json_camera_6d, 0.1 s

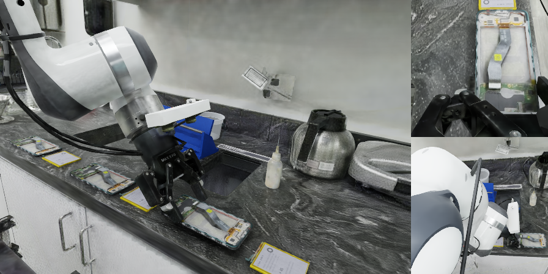R -26 132 483, 48 88 -4, -54 26 -80, 75. Camera 324, 7 -94 -34
{"arm": {"position": [-0.026, 0.132, 0.483], "rotation": [0.692, -0.406, -0.597, -0.541, 0.258, -0.801], "gripper": 0.075}}

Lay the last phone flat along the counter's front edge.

{"arm": {"position": [-0.021, 0.142, 0.484], "rotation": [0.692, -0.420, -0.588, -0.530, 0.257, -0.808], "gripper": 0.035}}
